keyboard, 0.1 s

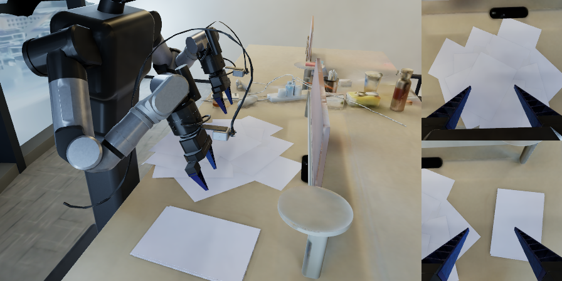R -2 544 802, 44 90 -7, -23 3 -97, 103. L 71 515 1256, 40 91 -12, -27 -1 -96, 103. Camera 694, 0 47 88, 100 0 0

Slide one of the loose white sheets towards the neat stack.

L> w1
